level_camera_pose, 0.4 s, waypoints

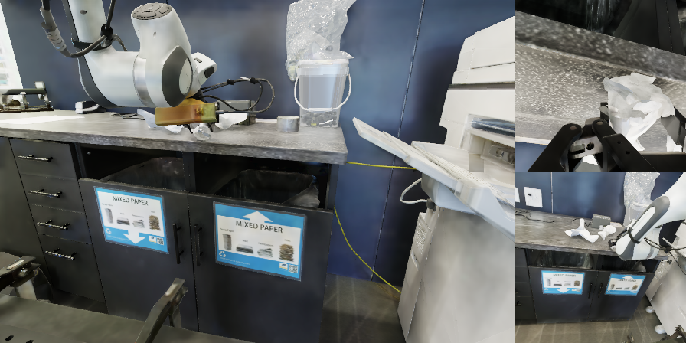R -163 115 747, 6 71 71, -100 9 0, 55. Camera 150, 0 31 95, 100 -1 0
R459529437506571571400509500055

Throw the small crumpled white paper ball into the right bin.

R460529438507569572401511500002
